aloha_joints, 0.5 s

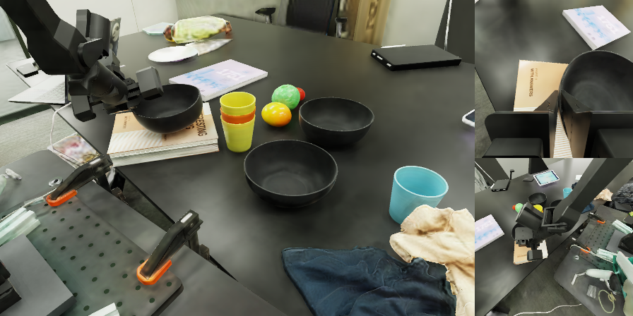R joints 36 116 54 17 1 -18, 384 277 106, 58 40 -70, 73 -65 23, 2. Camera 52 -338 421, 60 54 -59, 64 -76 -4
[0.632, 2.022, 0.941, 0.297, 0.018, -0.316, 0.02]

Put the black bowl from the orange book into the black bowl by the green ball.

[0.524, 1.821, 1.138, -0.085, 0.004, -0.338, 0.00]
